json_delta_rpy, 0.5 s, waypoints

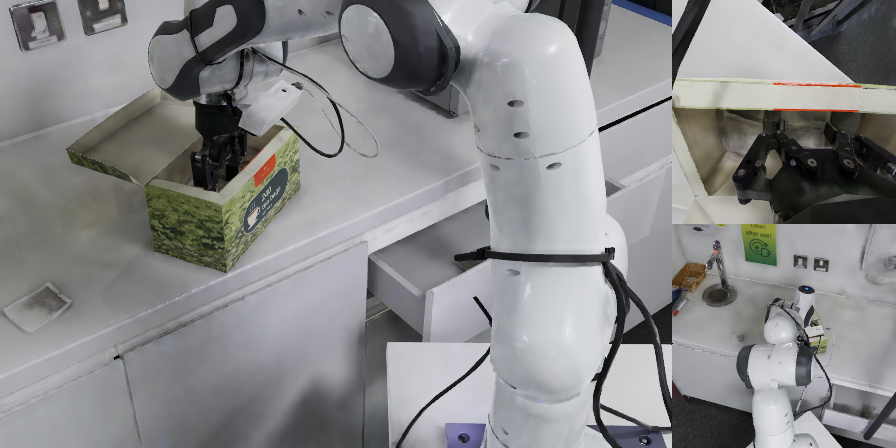R 419 424 58, -6 4 -100, -94 34 7, 67. Camera -651 217 784, 81 2 -59, 3 -100 0

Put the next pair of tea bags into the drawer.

{"arm": {"position": {"x": -2.0, "y": -4.0, "z": 50.7}, "rotation": {"roll": 9.2, "pitch": -3.2, "yaw": -0.2}, "grip": 0.32}}
